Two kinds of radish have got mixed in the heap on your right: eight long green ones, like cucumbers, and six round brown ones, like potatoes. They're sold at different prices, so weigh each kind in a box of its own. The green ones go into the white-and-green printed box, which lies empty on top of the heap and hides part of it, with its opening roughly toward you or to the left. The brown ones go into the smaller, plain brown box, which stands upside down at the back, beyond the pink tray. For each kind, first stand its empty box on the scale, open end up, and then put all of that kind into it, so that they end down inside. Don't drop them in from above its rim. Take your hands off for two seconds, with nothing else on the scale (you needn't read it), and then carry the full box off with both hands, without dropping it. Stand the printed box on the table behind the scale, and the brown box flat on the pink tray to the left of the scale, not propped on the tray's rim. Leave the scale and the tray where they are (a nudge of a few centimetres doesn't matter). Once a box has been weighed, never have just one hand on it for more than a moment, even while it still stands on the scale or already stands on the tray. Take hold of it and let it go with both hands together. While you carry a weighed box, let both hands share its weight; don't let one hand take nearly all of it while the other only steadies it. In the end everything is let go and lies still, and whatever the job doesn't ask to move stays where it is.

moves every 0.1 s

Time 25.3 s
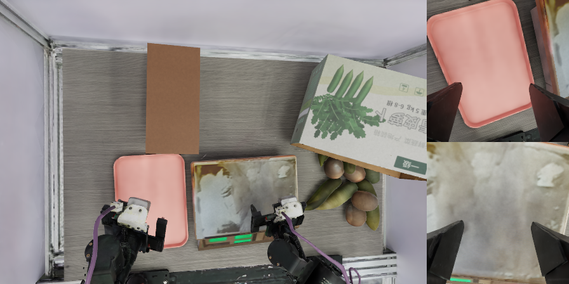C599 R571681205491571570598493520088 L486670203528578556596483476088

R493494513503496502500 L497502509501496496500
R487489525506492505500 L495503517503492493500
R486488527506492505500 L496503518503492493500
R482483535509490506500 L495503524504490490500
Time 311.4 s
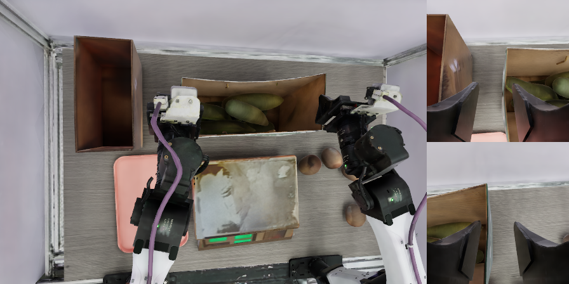C599 R598644276507546588600497493044 L503639270501546589600501499044

R516449462501479501500 L468469493500505500500
R520452463503477501500 L467479498501506500500
R520464465504477501506 L467483502503507501514
R514476469503476500506 L470481506505508501514
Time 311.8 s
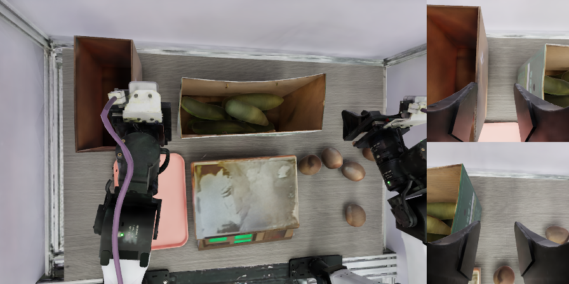C599 R611640266497553585600498505047 L488639268498553585600500502053

R510489472502475499505 L471481509506508501510
R508495475502476498516 L470484511506508501512
R507497476503476498515 L471487513506508501511
R506496476504476498511 L471494515505508501508
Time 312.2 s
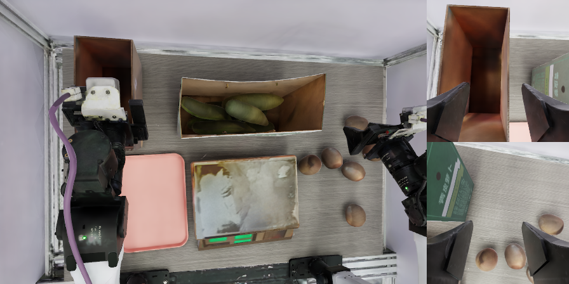C599 R620650259486562577598498519064 L474638269497553584600499504069

R504494478505477498514 L471500517504508502500
R503495479506477498514 L471502518504508502500
R502498480506477498510 L471502518504508502500
R496489486508481499500 L484495516506509502500
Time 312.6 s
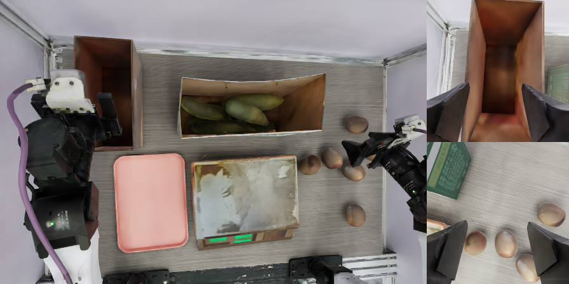C599 R627660252477568570595500531078 L460644271496557582600499506069

R496490488508481499509 L484495515506508502500
R496491488508481498509 L483497515506508502500
R500499485507480498507 L475500517506507502500
R498492489508483498500 L479498516506506502500
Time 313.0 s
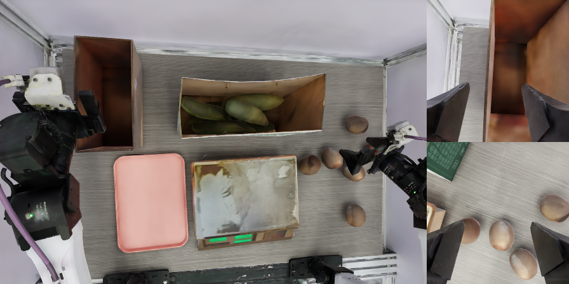C599 R632668247471572563592501540087 L451649271496560580600498507069

R498494489508483498500 L490493515507506503500
R497496489508482498500 L504485514508508503500
R500504486507481499500 L509480514509508503500
R499496491508484499500 L510480514509508503500
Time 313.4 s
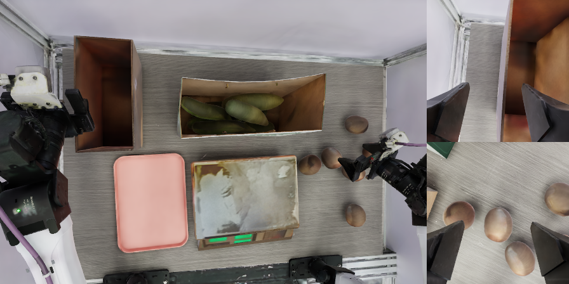C599 R636677241467575557588503548087 L447651271494560579600498509069

R498497492508483499500 L510481514509507503500
R496498494508483499500 L510483513508507502500
R497504492506483500500 L510483513508508502500
R499505492505485500500 L510483513508508502500
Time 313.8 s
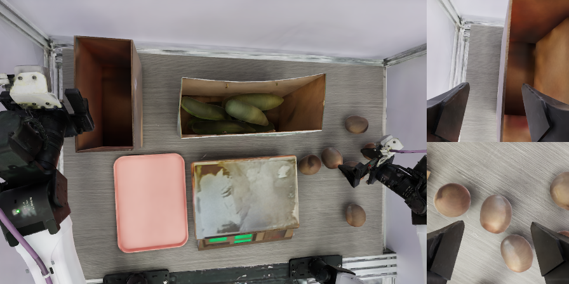C599 R640682236464577552584503555087 L447650272495559580600498507069

R497502496506487501500 L509484512508507502500
R494502499505488501500 L508488510506505502500
R492500500505490502500 L506493508505503502500
R492498502505491502500 L503496505503502501500
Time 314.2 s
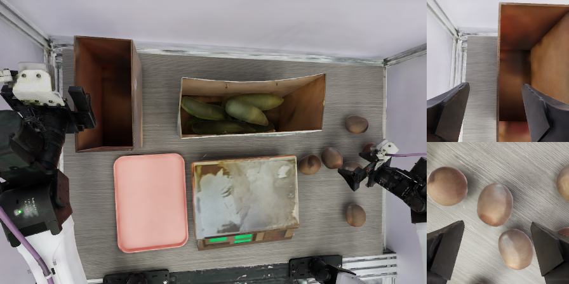C599 R642687233462579548581503558087 L450646275499555584600500502069

R492496503506492503500 L500499502
R492494504506492503500 L498502499
R492494505506492503500 L497503498
R491494505506492503500 L497504498
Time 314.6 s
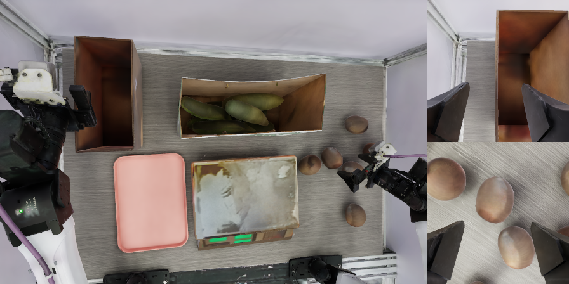C599 R643689232461580547580504559087 L450645276499553585600500501069

R490494505506493503500 L498504497
R489492506506493503500 L499504498
R489489508507493503500 L499504498
R489487509507494503500 L499504498
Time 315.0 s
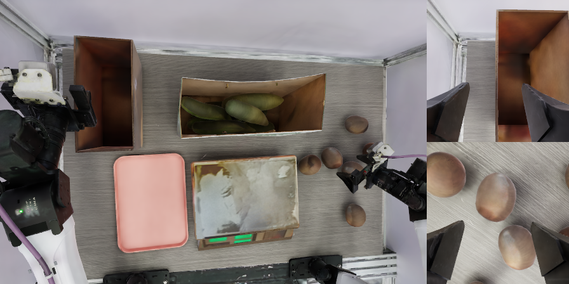C599 R643691231461580545580505560087 L450645276499553585600500501069

R489486509507494503500 L500504498
R489486509507494503500 L500504498
R489486509507494503500 L500504498
R490486509507495503500 L500504498
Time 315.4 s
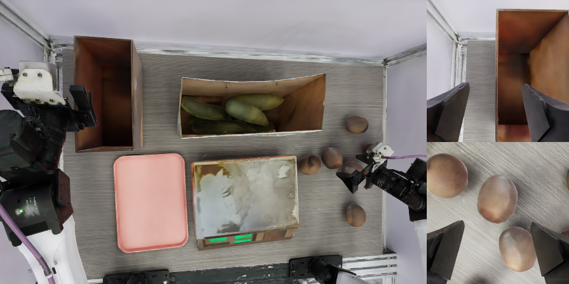C599 R642691231458579545579506562087 L450646275499553585600500501069

R492487508506496502500 L500503498
R495489508505497501500 L500501498
R499490507505499499500
R500491506504499499500
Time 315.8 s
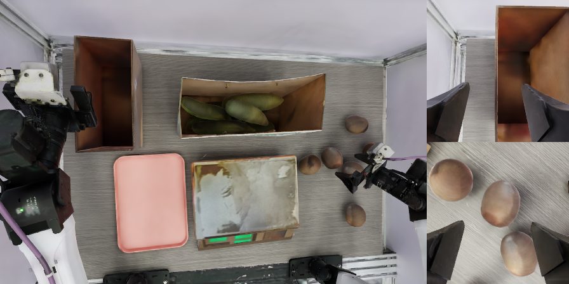C599 R641690232455577546577507563087 L450647275499554584600500501069

R501492506503500498500
R501492505503500498500
R501494503
R500497501
